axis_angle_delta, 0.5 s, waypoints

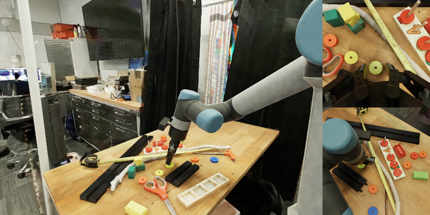R 518 37 41, 23 13 -96, 48 -87 0, 46. Camera 80 514 437, 69 -68 -25, -70 -71 -2

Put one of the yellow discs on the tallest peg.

position: 0.0 0.2 -1.8; rotation: 0.18 -0.98 0.06 1.0; gripper: 4.6
